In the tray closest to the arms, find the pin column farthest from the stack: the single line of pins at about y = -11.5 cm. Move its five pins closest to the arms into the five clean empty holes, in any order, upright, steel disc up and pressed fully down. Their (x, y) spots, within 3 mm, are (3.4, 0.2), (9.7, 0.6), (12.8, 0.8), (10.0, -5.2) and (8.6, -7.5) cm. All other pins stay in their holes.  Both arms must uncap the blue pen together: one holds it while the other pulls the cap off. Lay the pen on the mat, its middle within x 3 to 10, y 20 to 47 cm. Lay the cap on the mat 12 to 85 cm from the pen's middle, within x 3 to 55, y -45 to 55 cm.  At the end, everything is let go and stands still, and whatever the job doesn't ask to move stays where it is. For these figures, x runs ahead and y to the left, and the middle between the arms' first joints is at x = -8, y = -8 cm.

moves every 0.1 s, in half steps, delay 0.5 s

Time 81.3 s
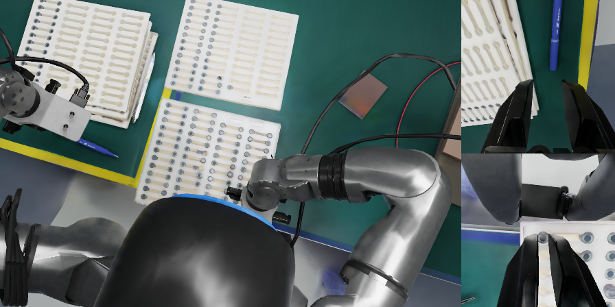C581 R509672244490592462402499522008e551603258 L424648288491600504462500408024e423582247

hold
R501504502
R501504502
R501498502
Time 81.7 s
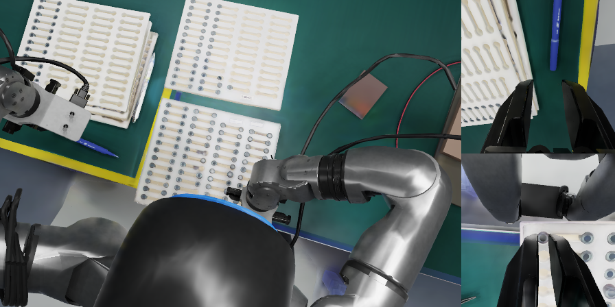C581 R509672244491592462402499522008e551603258 L424648288491600504462500408024e423582247

R501494502
R500488500
R501482502
R499476502
R496472501
R463474518496502491493
R431474535492502479493
R404482550493504473493
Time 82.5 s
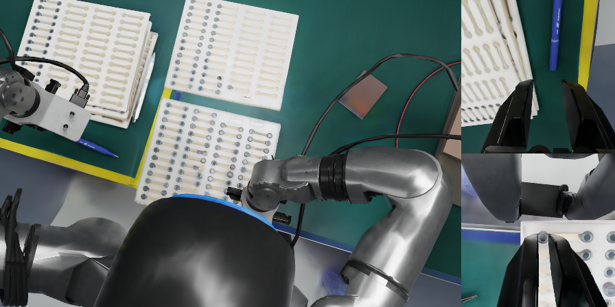C581 R509671245491593463402499522008e551602258 L424648288491600504462500408024e423582247

R406488558492510471493
R402498561493510473493e374534509
R403504563493510473493
R434510548498510484493
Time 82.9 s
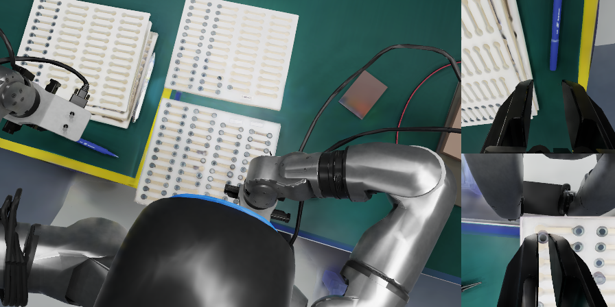C581 R507667246495593462402503520008e548600259 L424648288491600504462500408024e423582247

R469516531498510494493
R496512518499510498493
R497510505
R500504506e492490500
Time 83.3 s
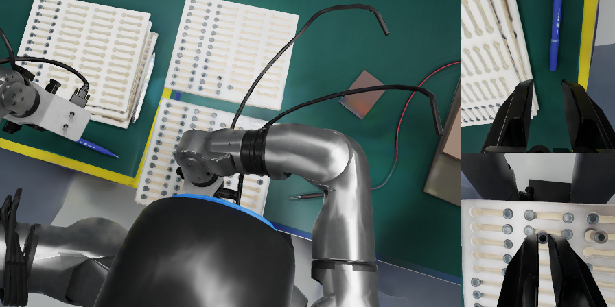C581 R490667254513590459404521518008e526605264 L424648288491600504462500408024e423582247

Re494488502
hold
hold
hold
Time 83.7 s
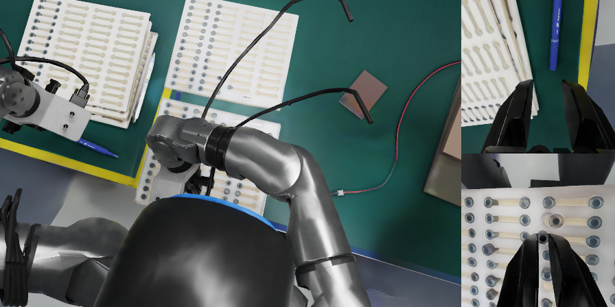C581 R483670258515589457406526521008e515610262 L424648288491600504462500408024e423582247

hold
hold
hold
hold
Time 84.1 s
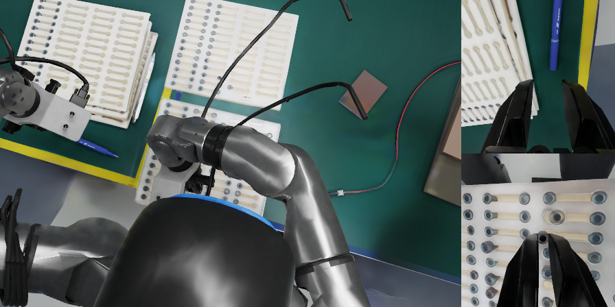C581 R484671259516589457406527521008e514609262 L424648288491600504462500408024e423582247

hold
R498504499
R498508499
R498508499
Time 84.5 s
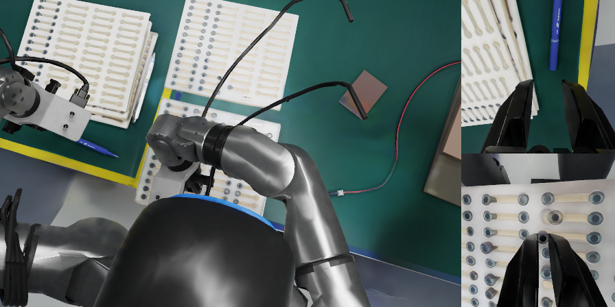C581 R483670259516589457406527522008e514609262 L424648288491600504462500408024e423582247

R500506500
R498504501
R498504501
R498504501e489492497
R498504501e487492497
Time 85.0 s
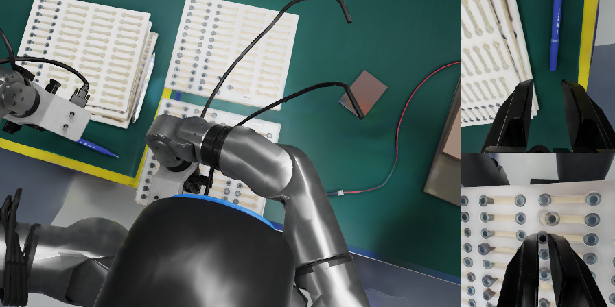C581 R483671258515589457406527522008e513609261 L424648288491600504462500408024e423582247

R496504499
R496504499
R494504500
R494504500
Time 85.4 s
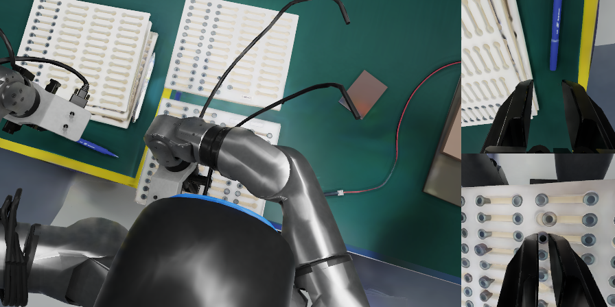C581 R482671259515589457406527522008e513609261 L424648288491600504462500408024e423582247

R496506499500502506493
R496506499500502508493
R498506499501502512492e510484508
R498506499504502515493e517480510
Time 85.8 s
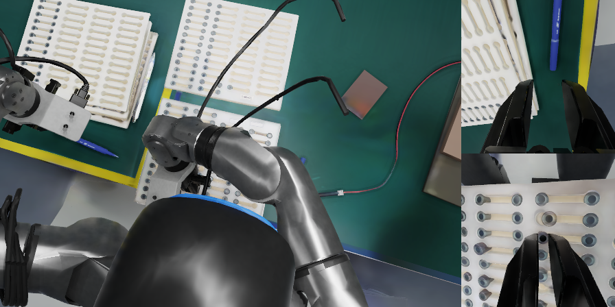C581 R482671259517589457406528521008e511608260 L424648288491600504462500408024e423582247

R499506498506502523493
R499506498506502530492
R501504498509500533493
R501504498510498537492
